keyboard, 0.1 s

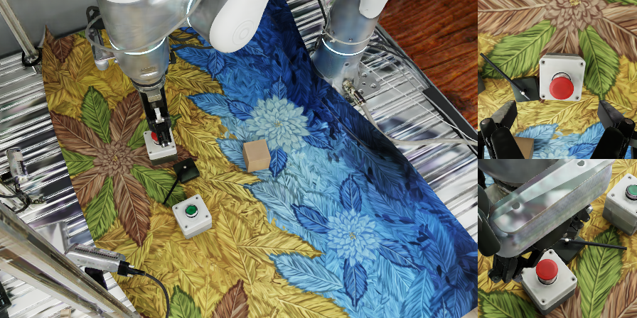R -161 867 518, -1 100 -3, -34 3 94, 91. Camera 987, 3 89 45, 100 -4 0

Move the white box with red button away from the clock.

> d1 f3 w1
